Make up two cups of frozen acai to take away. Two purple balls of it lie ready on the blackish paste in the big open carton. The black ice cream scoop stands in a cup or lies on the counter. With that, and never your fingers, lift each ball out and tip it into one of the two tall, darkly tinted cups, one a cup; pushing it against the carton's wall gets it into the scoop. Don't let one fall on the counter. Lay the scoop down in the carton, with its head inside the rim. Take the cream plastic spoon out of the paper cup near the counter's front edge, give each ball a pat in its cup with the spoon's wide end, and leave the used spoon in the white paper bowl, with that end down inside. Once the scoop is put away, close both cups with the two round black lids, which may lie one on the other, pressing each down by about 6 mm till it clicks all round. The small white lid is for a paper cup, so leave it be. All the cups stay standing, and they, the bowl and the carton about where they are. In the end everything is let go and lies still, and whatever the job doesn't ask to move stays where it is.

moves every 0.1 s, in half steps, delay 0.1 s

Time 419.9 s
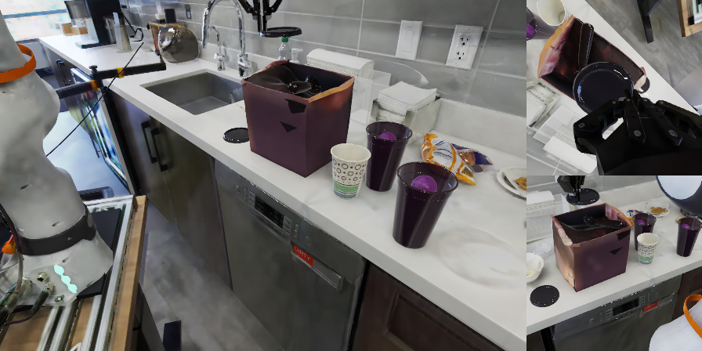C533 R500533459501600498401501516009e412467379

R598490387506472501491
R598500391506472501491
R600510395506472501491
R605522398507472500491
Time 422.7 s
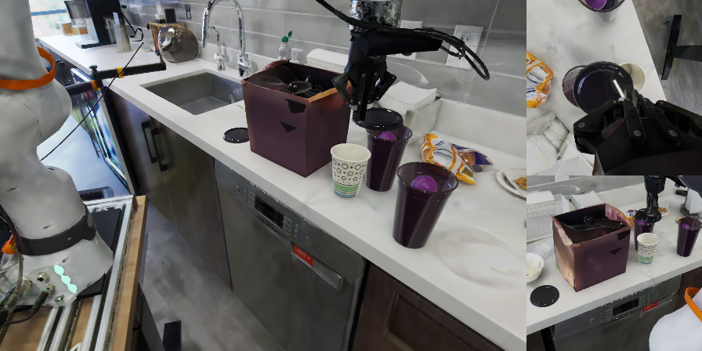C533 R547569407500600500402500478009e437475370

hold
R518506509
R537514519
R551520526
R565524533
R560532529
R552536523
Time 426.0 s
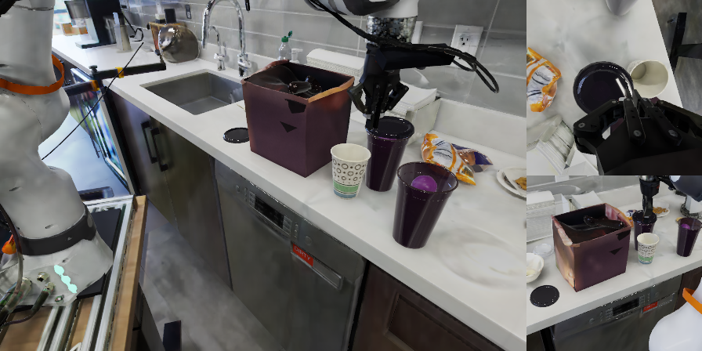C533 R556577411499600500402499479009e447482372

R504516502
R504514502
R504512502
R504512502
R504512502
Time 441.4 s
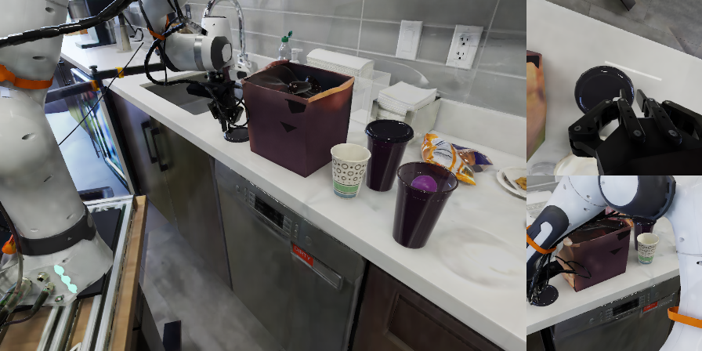C533 R464616497501600501416500555024e433484404

R498506497
R498506497
R498506497
R498504497
R498504497
R498504497
R498504497
R498502497
R498500497
R498500497498498501475
R498500497498498501475
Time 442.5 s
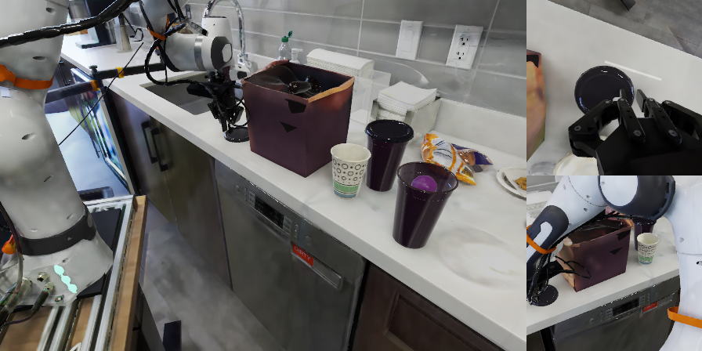C533 R464616497501600501416500555021e433485404

R498500497498500501479
R497502495498500501489
R496502493498500501492
R496502493498500501492
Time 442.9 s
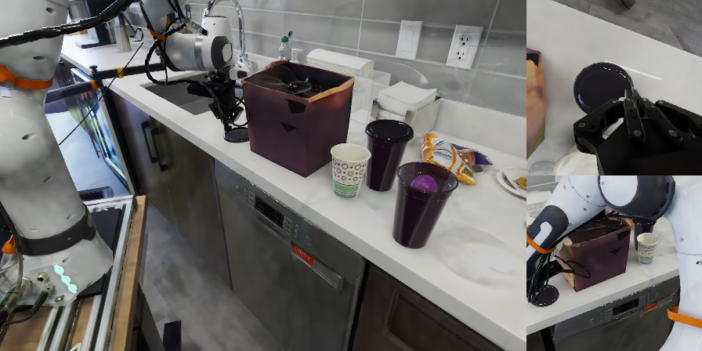C533 R465616497501600501416500555008e433485404

R496502493498500501492
R496502493
R496502493
R496502493
R496502493
R496472493
R496444493
R494408494
R493376500
R486336507
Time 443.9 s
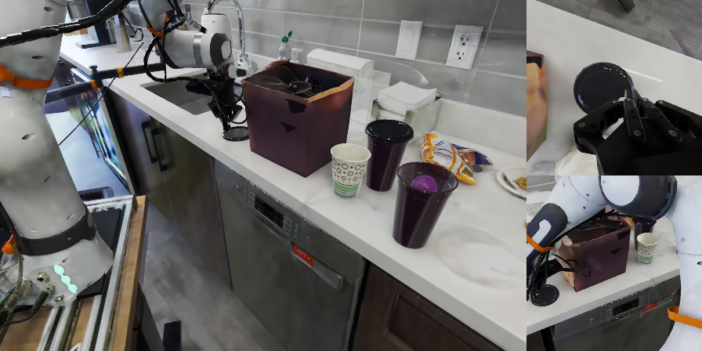C533 R463612497500600499417501555008e431482402

R477310508
R472296504
R468292499
R475292488
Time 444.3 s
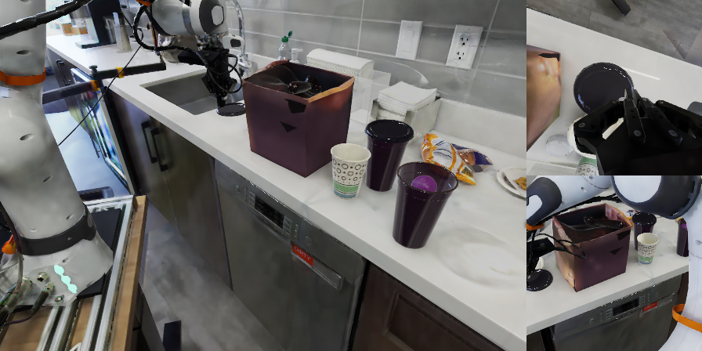C533 R461591499501600499417501556008e424476397

R479296480
R493300464
R501306451504494502492
R520320429504494502492
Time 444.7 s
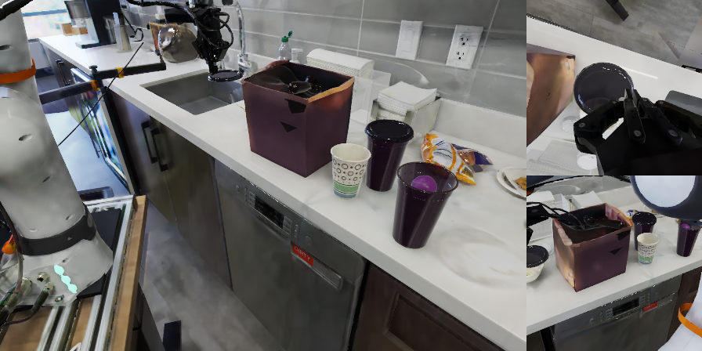C533 R459560496501600499417502556008e413469389

R532332411504496502492
R552358391504496502492
R565378377506496501492
R575408368506494501492
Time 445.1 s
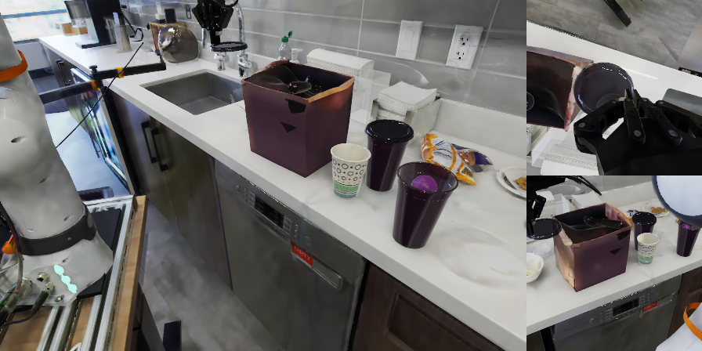C533 R466542484501600498417502556008e406466382

R580430365506494501492
R583454361506494501492
R584472360506494501492
R583488361504494499492
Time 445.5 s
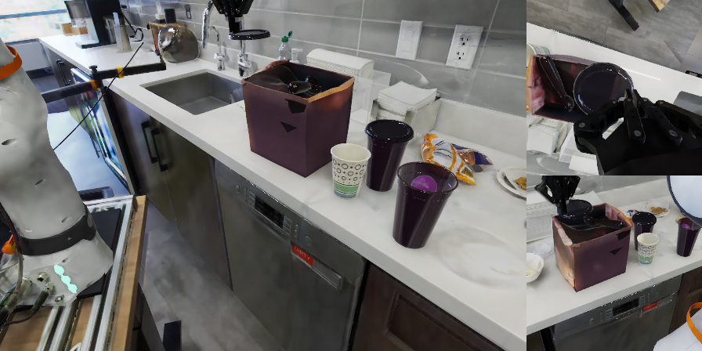C533 R484533461500600498417501556008e402465376

R584496362504496499492
R584506367504496499492
R588510372506494498492
R593518376507494496492
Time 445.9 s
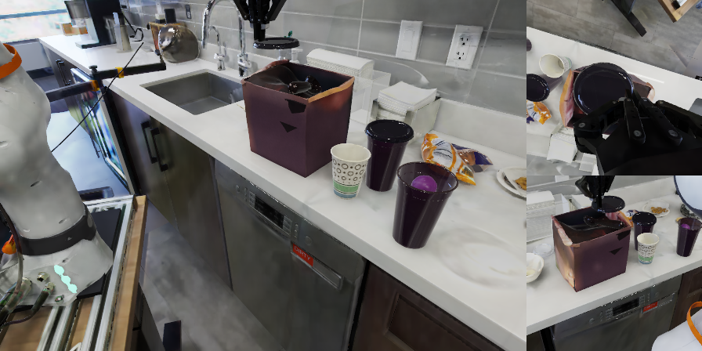C533 R499536440498600497417500556008e403464373

R599524379507494493492
R604532382506494494492
R608540385504494492492
R612546387504494492492
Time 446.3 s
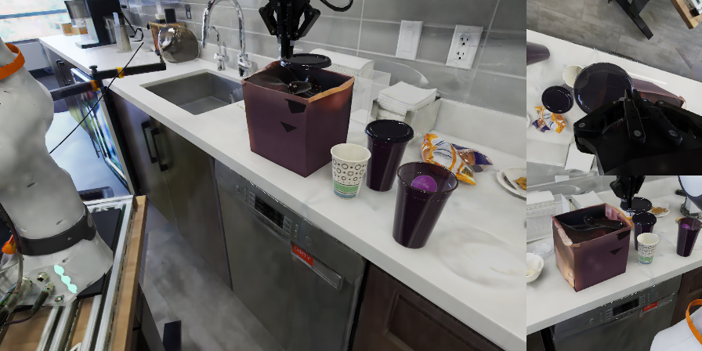C533 R512541422497600499418498557008e407465371

R613550388503492493492
R613554391503492493492
R616556393503494493492
R618558400502494492492
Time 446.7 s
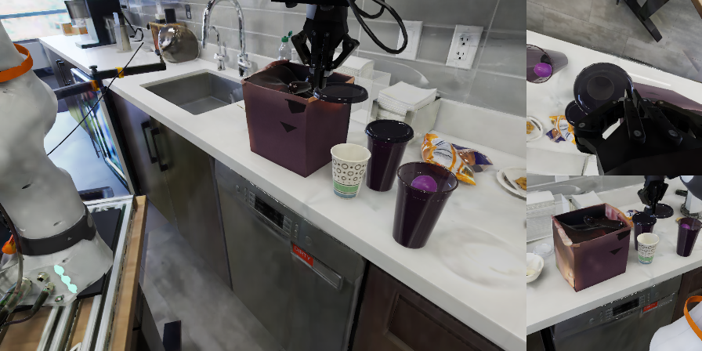C533 R528554402497600499418498557008e417467370

R619562401502494492492
R613558413502494492492
R606552422502494492492
R592536439502492492492
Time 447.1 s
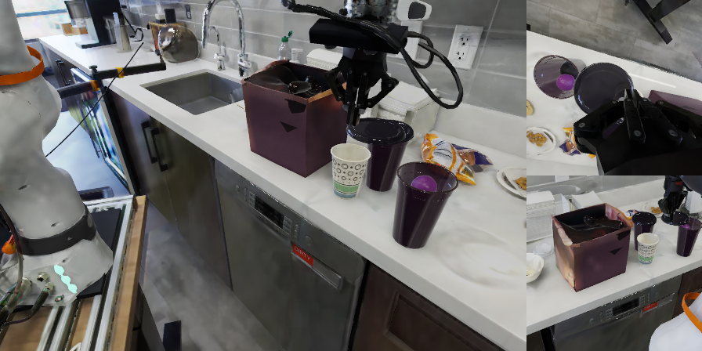C533 R540565388497600499418498557008e427470370

R580522451503492491492
R559500473503494491492
R543484488503494491492
R531474499503494491492
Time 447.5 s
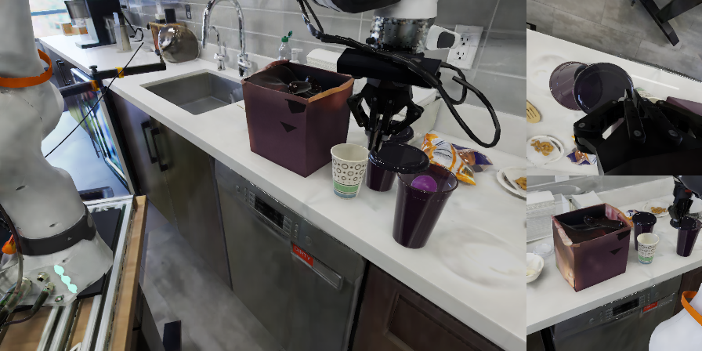C533 R549574380497600499417498556008e436474369

R526470502503494491492
R521470503504496492492
R520472501504496492492
R516476502503496493492
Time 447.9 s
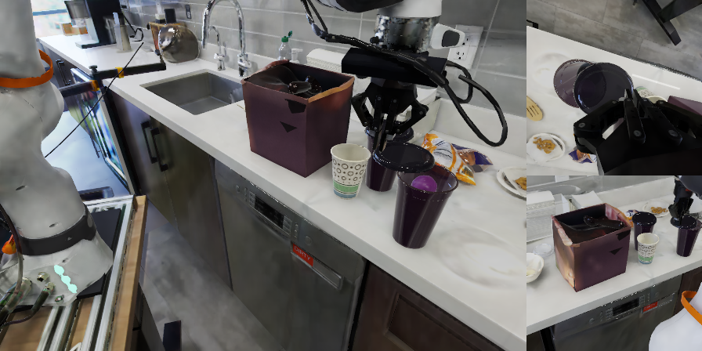C533 R550572380498600499417499555008e437475369

R508484502504498495492
R502490503
R498496504
R495498503
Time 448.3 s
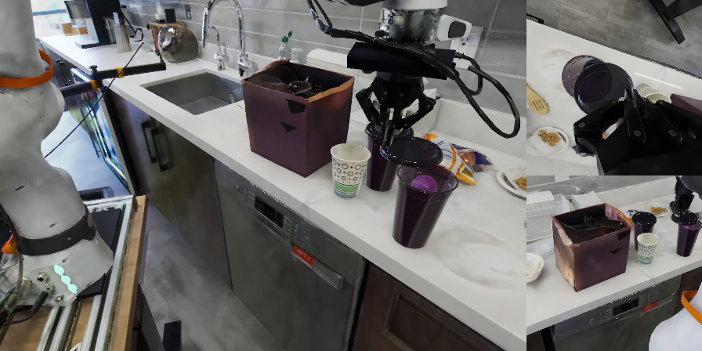C533 R552570380500600500416501554008e437475369

R495498503
R495500503
R494500502
R494502502
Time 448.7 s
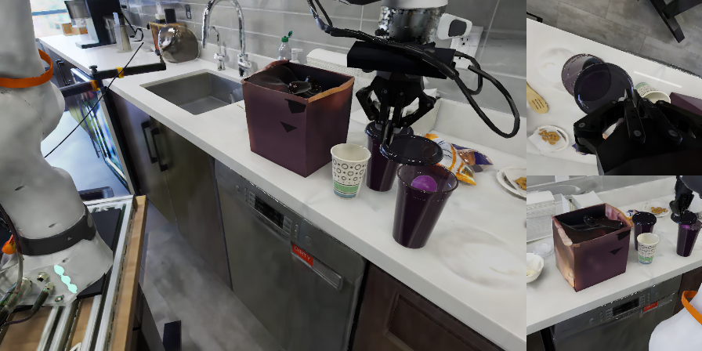C533 R552569380501600501416500554008e436475369

R494502499
R494502499
R494502499
R496502498
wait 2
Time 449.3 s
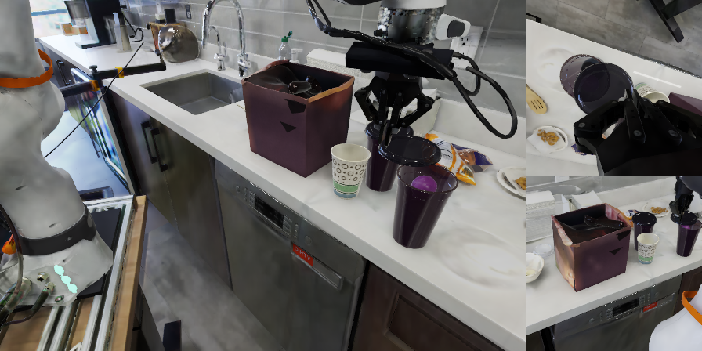C533 R552570380500600501416500554008e436474369

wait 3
R514506486
R526512471
R539520457
R550526452
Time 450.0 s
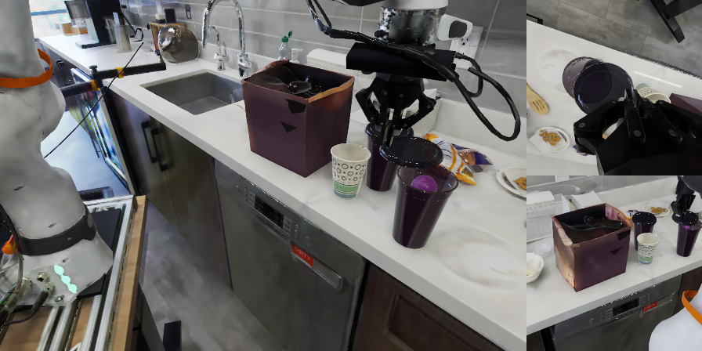C533 R552570377501600501416500555008e437475368

R549532462
R545536477
R537528490
R531518499
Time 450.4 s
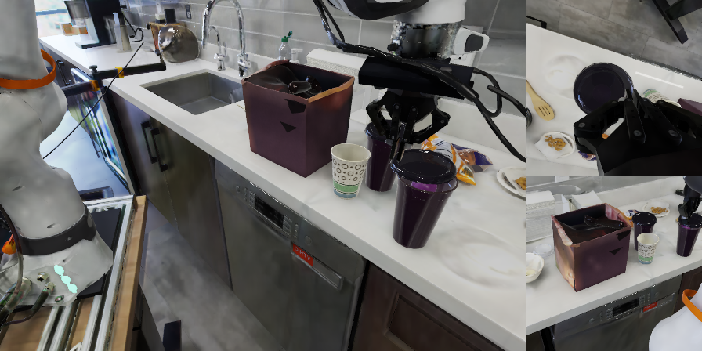C533 R555574372501600501416500555008e439476367

R526508502
R523502502
R523502502
R520504501
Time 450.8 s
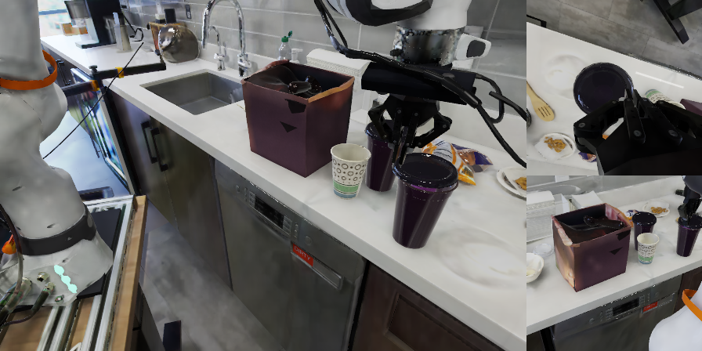C533 R557575372501600501416500555008e441477367

R517504501
R510504501
R504502499
hold
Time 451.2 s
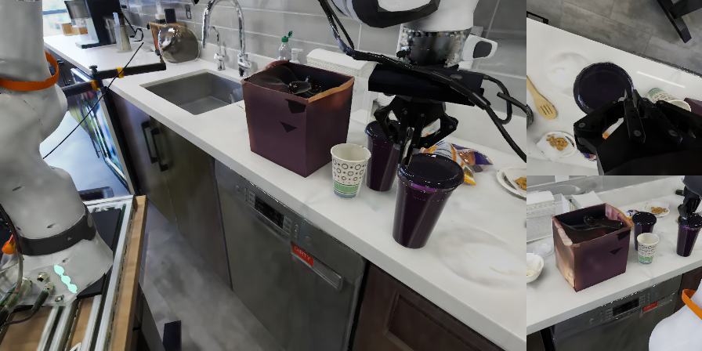C533 R559576372502600501416501554008e443479367

R494498502
R492496503
R494496502
R494498499
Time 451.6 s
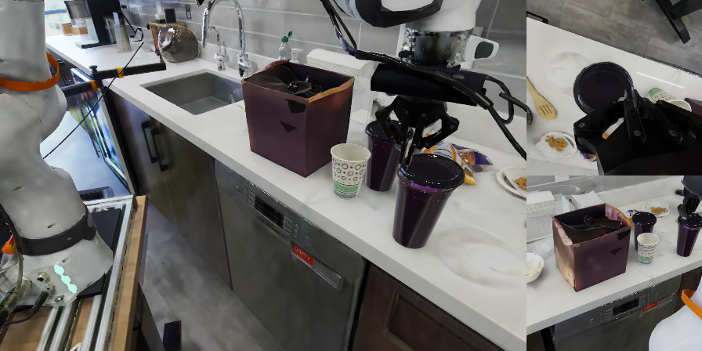C533 R559576372501600501416500554008e443479368

R496498498
R496500498
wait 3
R496504501
R496508501
R496514501
R496518501
R496522501
R498526501
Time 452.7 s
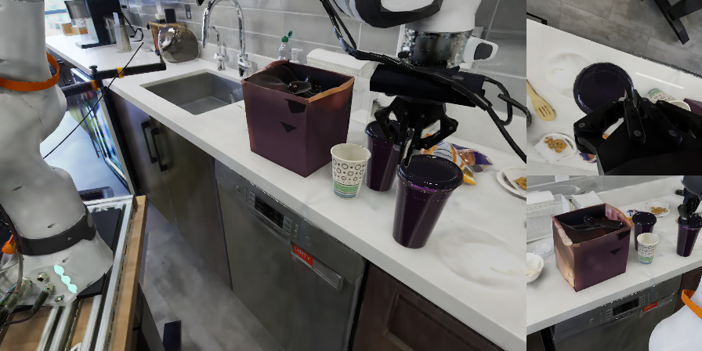C533 R559576372500600501416499554008e444479368

R501522502
R504518502
R506514501
R506512501
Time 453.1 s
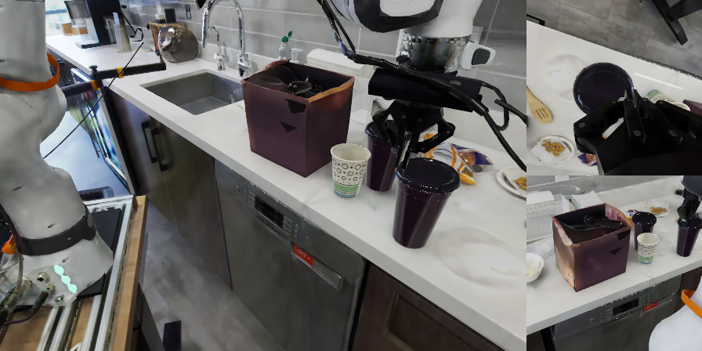C533 R558578372499600501416499554008e444479368

R506512501
R503510501
R502508499
R500506500
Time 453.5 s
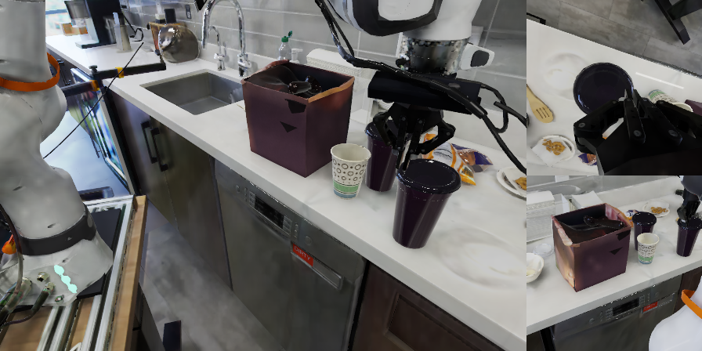C533 R558579372500600501416500554008e444479368

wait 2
R503500501
hold
R502500499500500500517
R502500499500500500517
